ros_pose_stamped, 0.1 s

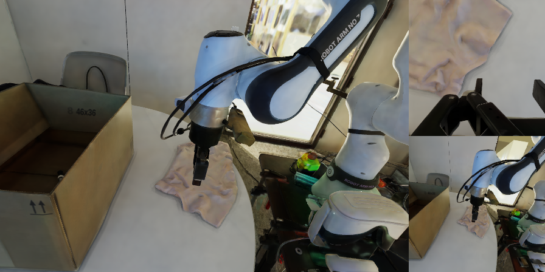R 475 135 183, 2 0 -100, -14 99 0, 61. Camera 458 538 551, 3 -85 -52, -98 -12 14
pose: {position: {x: 0.4746, y: 0.1351, z: 0.1835}, orientation: {x: -0.070, y: 0.997, z: 0.000, w: 0.012}}
gripper: {position: 0.0614}

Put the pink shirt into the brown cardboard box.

pose: {position: {x: 0.4501, y: 0.1409, z: 0.1462}, orientation: {x: 0.009, y: 1.000, z: -0.005, w: 0.016}}
gripper: {position: 0.0611}
